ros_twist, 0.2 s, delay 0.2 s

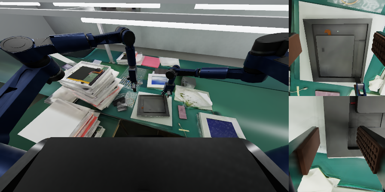R 549 -219 53, 1 2 -100, 2 100 2, 43. L 468 72 268, 0 -1 -100, 100 -2 0, 74. Base. Camera 21 -1 721, 63 1 -78, 0 -100 -1

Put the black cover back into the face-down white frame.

right_twist: {linear: {x: -0.082, y: -0.105, z: 0.191}, angular: {x: -0.01, y: -0.02, z: 0.00}}
right_gripper: {position: 0.075}
left_twist: {linear: {x: 0.000, y: 0.000, z: 0.000}, angular: {x: 0.00, y: 0.00, z: 0.00}}
left_gripper: {position: 0.075}
cmd_vel: {linear: {x: 0.000, y: 0.000}, angular: {z: 0.01}}
